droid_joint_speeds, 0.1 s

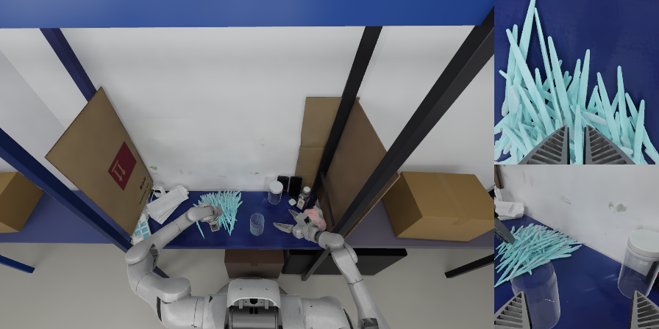R joints -75 -43 16 -134 31 -46 31, 482 -167 216, 63 57 -53, 67 -74 0, 107. L joints 6 56 64 -103 58 -24 -59, 575 216 71, 44 -2 -90, -22 97 -13, 16. Camera -74 7 1358, 63 2 -77, 2 -100 -1

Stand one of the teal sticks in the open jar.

[0.00, 0.00, 0.00, 0.00, 0.00, 0.00, 0.00, 0.10, -0.01, 0.01, 0.00, 0.02, -0.02, -0.03, 0.00, 0.87]
